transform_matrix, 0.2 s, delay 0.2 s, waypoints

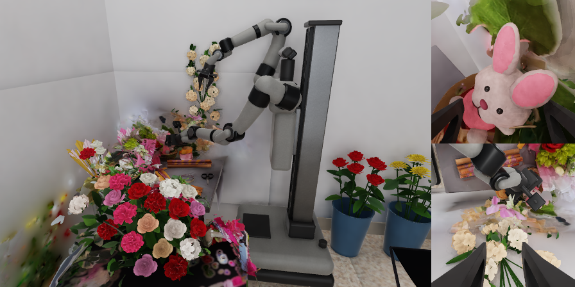R 394 -148 427, 29 0 -96, 96 0 29, 34. L 600 -201 94, 69 -54 -47, -68 -72 -17, 77. Camera 131 1233 631, 13 -93 -34, -99 -14 0
right matrix: -0.002 0.957 0.290 0.394 1.000 0.001 0.003 -0.148 0.002 0.290 -0.957 0.427; gripper: 0.034
left matrix: 0.245 -0.677 0.694 0.600 -0.441 -0.716 -0.542 -0.201 0.864 -0.173 -0.474 0.094; gripper: 0.077

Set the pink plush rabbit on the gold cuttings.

right matrix: -0.002 0.956 0.292 0.394 1.000 0.002 0.003 -0.148 0.003 0.292 -0.956 0.427; gripper: 0.035
left matrix: 0.239 -0.677 0.696 0.605 -0.443 -0.714 -0.542 -0.205 0.864 -0.179 -0.471 0.092; gripper: 0.078
